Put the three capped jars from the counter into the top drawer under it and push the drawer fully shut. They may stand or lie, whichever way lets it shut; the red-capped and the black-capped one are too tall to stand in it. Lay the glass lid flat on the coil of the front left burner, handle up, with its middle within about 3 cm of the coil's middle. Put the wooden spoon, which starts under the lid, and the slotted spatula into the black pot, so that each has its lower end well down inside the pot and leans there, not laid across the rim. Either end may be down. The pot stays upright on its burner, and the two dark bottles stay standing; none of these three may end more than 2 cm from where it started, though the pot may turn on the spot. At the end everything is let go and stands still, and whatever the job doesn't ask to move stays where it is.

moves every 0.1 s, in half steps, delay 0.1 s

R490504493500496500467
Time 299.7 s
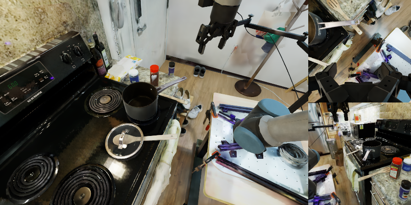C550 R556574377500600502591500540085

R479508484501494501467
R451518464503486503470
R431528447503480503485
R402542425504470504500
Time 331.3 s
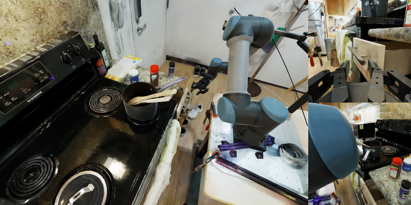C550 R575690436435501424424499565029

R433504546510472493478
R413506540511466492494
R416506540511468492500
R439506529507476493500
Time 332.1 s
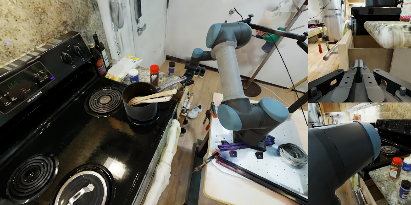C550 R556691449457515411410500543001

R500504497
R500504497
hold
hold
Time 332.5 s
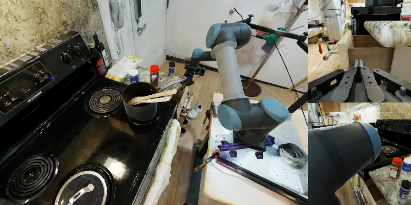C550 R556691449457514411410500543001

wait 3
R497502489
R492504477
R488504462
R485504456
R502500462
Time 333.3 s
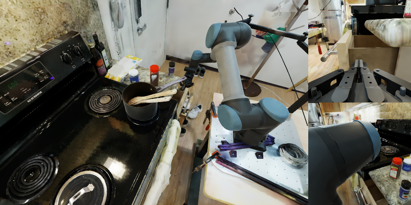C550 R555693444457513411410501543001

R519498473
R541494479
R553494477
R568494470
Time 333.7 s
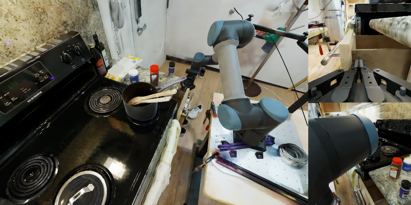C550 R560693438457513411410501544001

R577494467
R581494466
R580496467
R563496475
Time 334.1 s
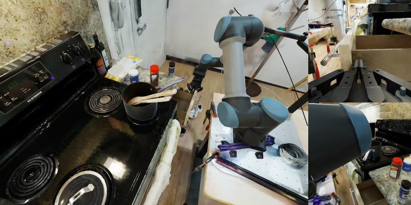C550 R574693432457513411410501544001

R547496482
R521494493
R510494499
R501496501
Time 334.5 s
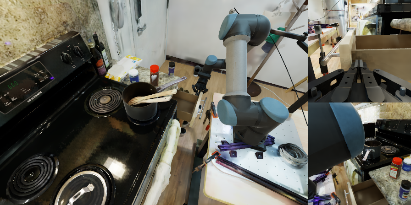C550 R580693429457513411410501544001

R501496501
R501496501
R501496501
hold
hold
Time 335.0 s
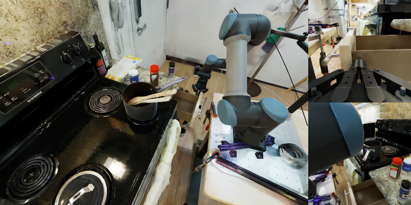C550 R580693429457514411410500543001

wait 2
R503498514
R507496527
R509488547
R508482554501504499499
R488462548501510496499
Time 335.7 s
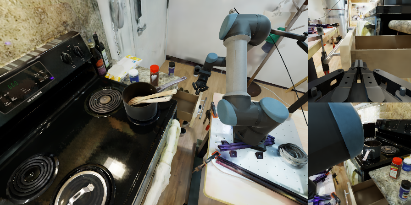C550 R581691435457515411410500543001

R470446532504518493499
R442414518507528490540
R423394513512538486540
R405378500513548485540
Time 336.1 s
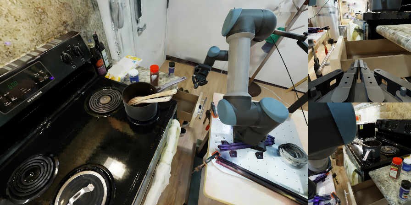C550 R575679441447520418416502555010

R398376490514552483540
R391376477514556486540
R389378474514558486537
R382386476513560487525
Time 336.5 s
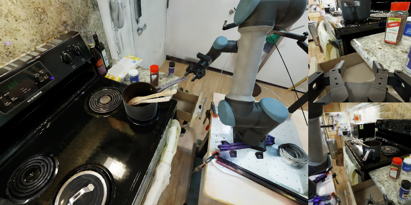C550 R557657438426533441439503579059

R374394480511558489513
R369416488507554490500
R410448493503534494500
R421466499502528493500
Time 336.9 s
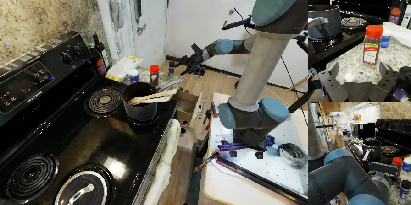C550 R535640435413542472470500595078

R441474499501520496500
R417468497500528497500
R412468502500528497500
R422478500500524497500
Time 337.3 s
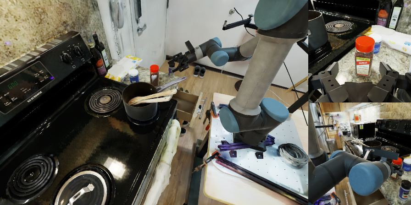C550 R522634436411544487485499599078

R445488501499516499500
R477498500499506499500
R487502498
R499504499
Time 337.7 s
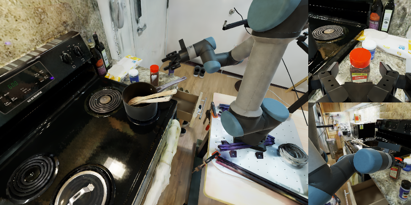C550 R513631436411546496495500600078

R497502500
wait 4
R490506498
R480512500
R466520499
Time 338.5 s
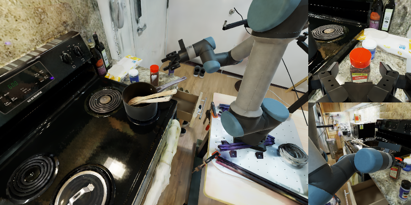C550 R512632436411546495495500600078

R458522499
R452524499
R452526499
R460522502
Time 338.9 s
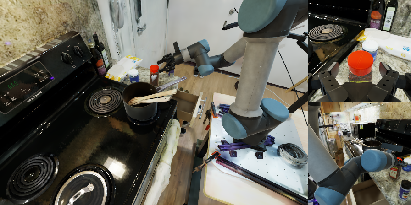C550 R505636436411546495495500600078

R467518501
R484508501500500500460
R493506498500500500460
R500500500500500500460
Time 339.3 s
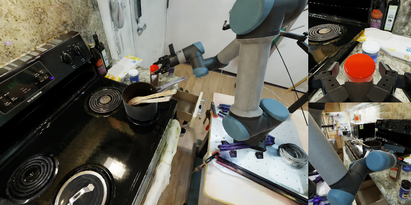C550 R500638436411546495494500600068

R500500500500500500460
R500500500500500500460
R500500500500500500460
R500500500500500500460
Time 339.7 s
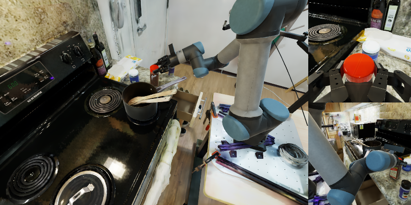C550 R500638436411546495494500600053

hold
R501486501
R501472501
R513462496506490500490
R521460490511482500490
